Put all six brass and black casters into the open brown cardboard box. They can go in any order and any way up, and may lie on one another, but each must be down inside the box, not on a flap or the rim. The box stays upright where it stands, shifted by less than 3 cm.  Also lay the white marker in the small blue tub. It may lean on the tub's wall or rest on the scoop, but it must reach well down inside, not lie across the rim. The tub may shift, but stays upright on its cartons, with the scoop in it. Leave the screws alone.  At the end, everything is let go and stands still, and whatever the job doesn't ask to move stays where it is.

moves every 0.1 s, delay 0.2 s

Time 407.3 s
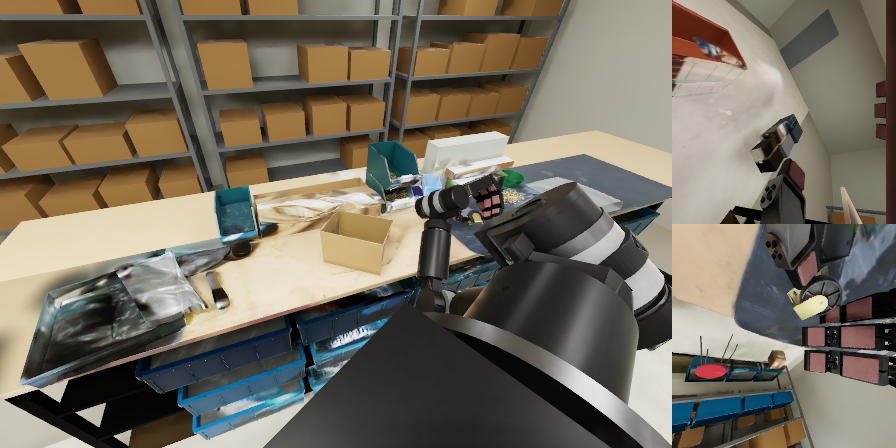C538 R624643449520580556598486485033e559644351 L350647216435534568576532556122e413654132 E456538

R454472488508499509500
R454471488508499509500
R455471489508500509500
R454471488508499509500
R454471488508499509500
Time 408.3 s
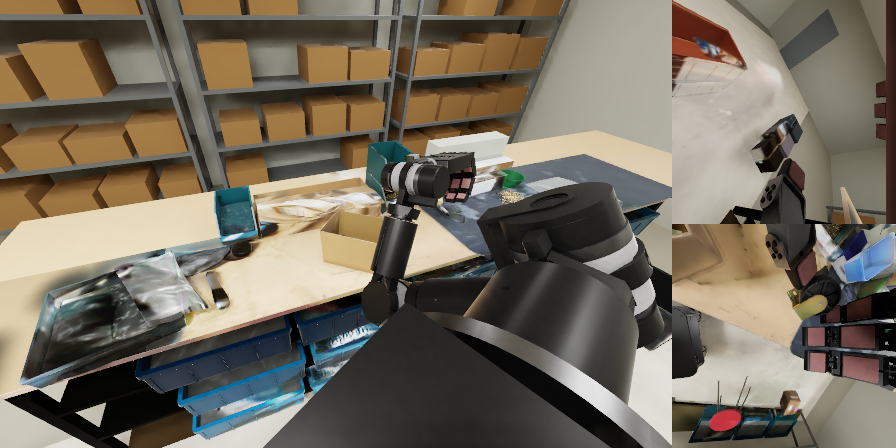C538 R576612435494562578596524489033e525630346 L350647216435534568576532556122e413654132 E456538

R455470488508499509500
R455471488508499509500e485486498
R474484493505499505500e496495503
R495495499
hold
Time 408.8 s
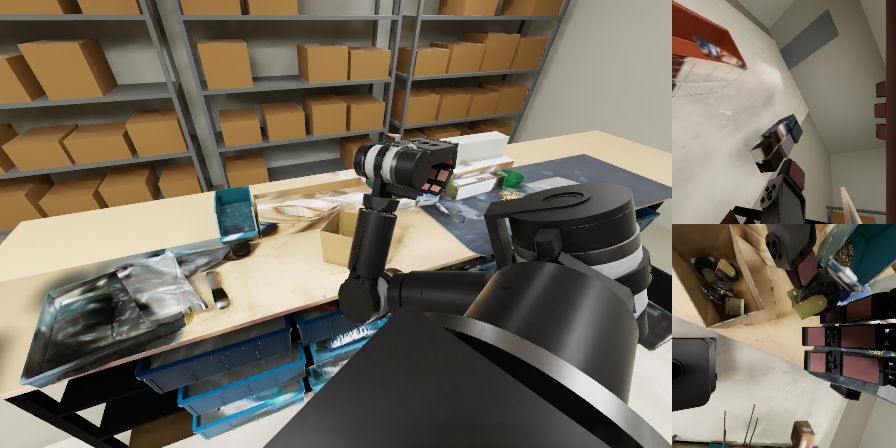C538 R554598429484549586592540495033e515622342 L350647216435534568576532556122e413654132 E456538

hold
R487503500499499500500e499500499
R455512498498497502500e498502494
R423523491498496502500e497504489
R413531480498498500500e498506486
R425532472499501497500e498506487
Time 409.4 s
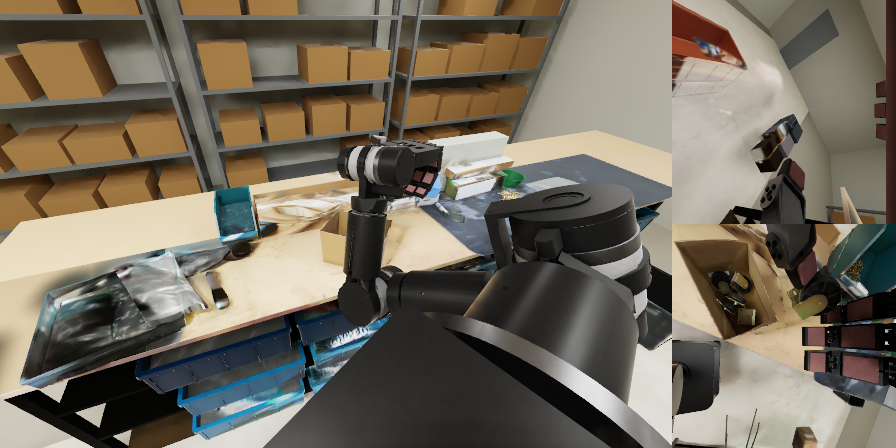C538 R535604428480550584590543496033e514623340 L350647216435534568576532556122e413654132 E456538

R443529472501503496500e498505489
R469517481502502498500e499503493
R490507492e500502497
R498501499
hold
